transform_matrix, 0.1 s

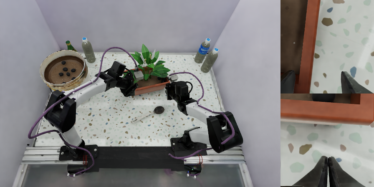R 319 -222 72, 83 25 -50, 28 -96 -1, 0. L 303 -7 124, 19 -69 -70, -95 -30 3, 44. Camera -204 10 951, 50 -6 -86, -8 -100 2
right matrix: 0.484 0.280 0.829 0.319 0.136 -0.960 0.246 -0.222 0.864 -0.006 -0.503 0.072; gripper: 0.000
left matrix: 0.232 -0.953 0.194 0.303 -0.660 -0.301 -0.688 -0.007 0.714 0.031 -0.699 0.124; gripper: 0.044

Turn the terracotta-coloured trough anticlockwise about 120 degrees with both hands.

right matrix: 0.469 0.273 0.840 0.323 0.131 -0.962 0.239 -0.222 0.873 -0.002 -0.487 0.078
left matrix: 0.191 -0.965 0.178 0.310 -0.660 -0.261 -0.704 -0.012 0.726 0.017 -0.687 0.129; gripper: 0.045
